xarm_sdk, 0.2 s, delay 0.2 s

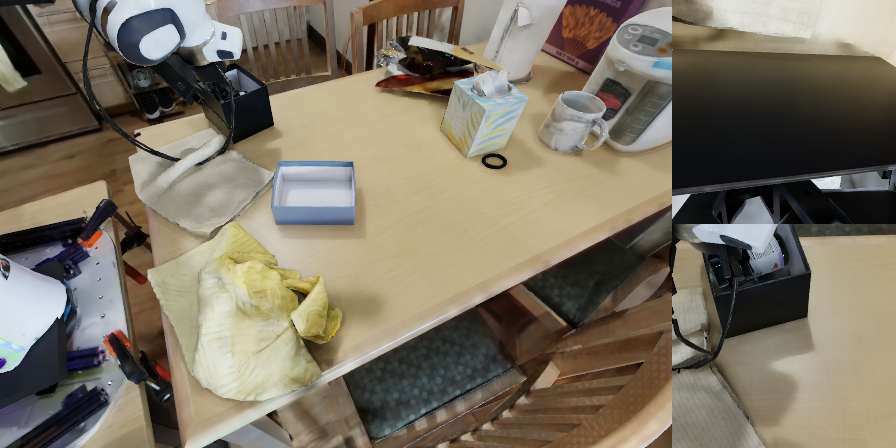R 466 362 41, 16 28 -95, -32 92 22, 62. Camera 344 -431 506, 29 54 -79, 87 -49 -1
arm.set_servo_cartesian([465.8, 361.7, 41.3, 167.0, 13.6, -164.2])
arm.set_gripper_position(599)

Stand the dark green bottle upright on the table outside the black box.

arm.set_servo_cartesian([468.0, 360.1, 27.0, 167.4, 14.0, -162.7])
arm.set_gripper_position(216)
